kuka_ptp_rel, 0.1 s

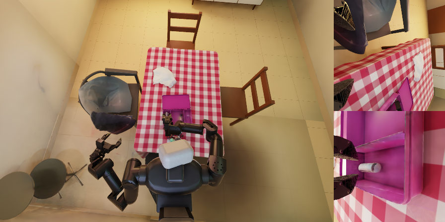R joints -62 -19 97 -91 74 -1 71, 502 26 48, 64 2 -77, -4 100 -1, 27. L joints 32 8 60 -140 1 45 -77, 273 442 204, 75 -32 -57, -38 -92 1, 92. Camera 74 45 1368, 33 -1 -94, -1 -100 1

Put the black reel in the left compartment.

R: PTP_REL {A1 -0.76, A2 -2.18, A3 -2.46, A4 -3.63, A5 -6.32, A6 -1.53, A7 2.71}
R: GRIP(35.3)
